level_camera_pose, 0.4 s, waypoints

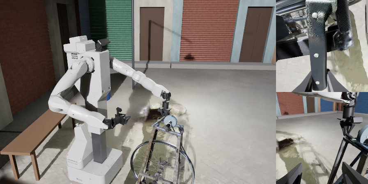R -94 801 1593, 68 1 73, 73 0 -68, 58. L 246 887 1747, -6 99 -8, -81 0 58, 20. Base. Camera 1840, 0 34 94, 100 0 0
R477700648568501573573500432058 L561722687494599492419500558020 B500500500

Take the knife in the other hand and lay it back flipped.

R477700648568501573573500432060 L561722686494599492419500558046
